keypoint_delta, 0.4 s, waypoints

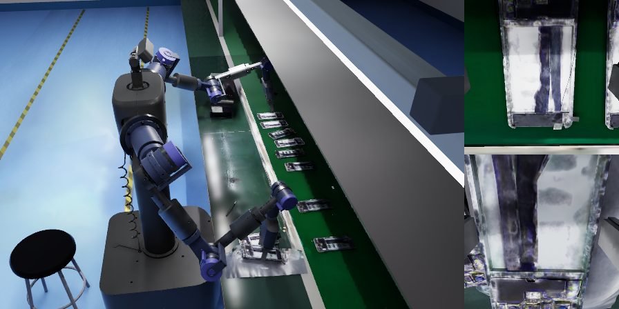R 121 1249 1146, -16 98 -6, 5 -5 -100, 77. L 241 1213 2324, 16 99 3, 13 0 -99, 90. Camera 1289, 0 56 83, 100 0 0

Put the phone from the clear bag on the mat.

R499495500501499491501500508 L500500500499500504500500496
